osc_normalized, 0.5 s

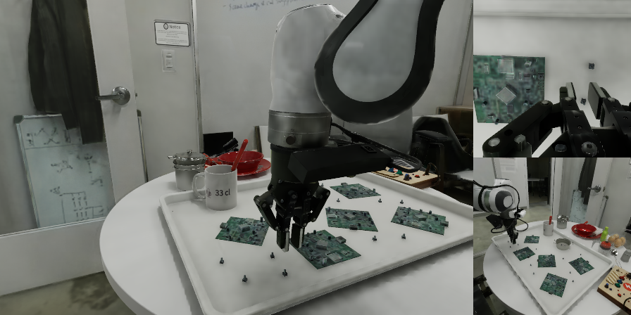R 444 222 55, 2 1 -100, 11 99 1, 18. Camera 129 497 305, 84 -47 -25, -49 -87 -2

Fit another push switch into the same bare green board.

[0.003, 0.073, -0.047, -0.001, 0.003, 0.009, 0.60]
